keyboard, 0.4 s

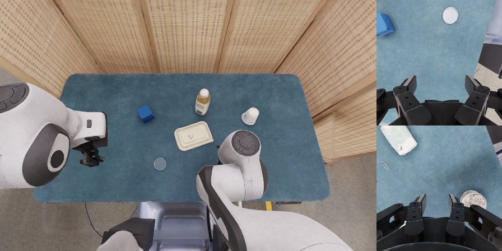R 150 735 119, 2 100 3, -49 4 -87, 37. L -294 567 136, -1 100 -1, 19 -1 -98, 76. Camera 852, 0 94 35, 100 0 0

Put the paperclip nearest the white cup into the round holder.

R> d65 f3 w52 e27 L> d74 f80 s4 e5
